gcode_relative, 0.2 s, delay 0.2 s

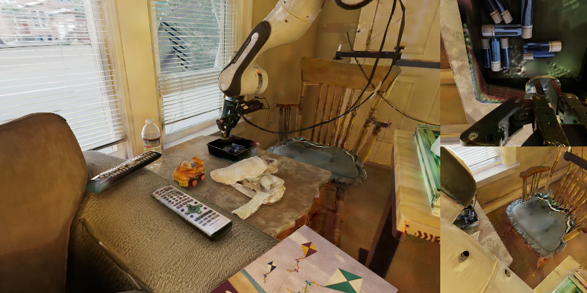R 730 -50 82, 21 -3 -98, 18 98 1, 13. Camera 218 799 460, 49 -77 -40, -84 -54 1

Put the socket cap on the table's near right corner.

G91 G1 X0.3 Y0.2 Z0.5 A0.0 B0.0 C0.0 S0.0
